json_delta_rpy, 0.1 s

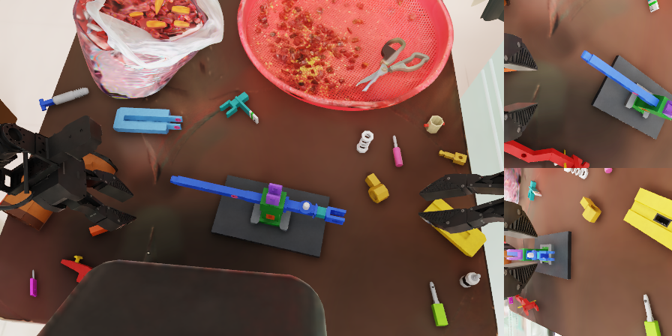R 351 -312 179, 10 69 -71, -99 14 0, 32. L 331 208 107, 8 -44 -90, -94 -34 9, 42. Camera 73 -45 819, 45 4 -89, 9 -100 0

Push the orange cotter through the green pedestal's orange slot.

{"right": {"grip": 0.31}, "left": {"position": {"x": -4.0, "y": 13.9, "z": -3.2}, "rotation": {"roll": 2.9, "pitch": 0.3, "yaw": 1.4}, "grip": 0.40}}
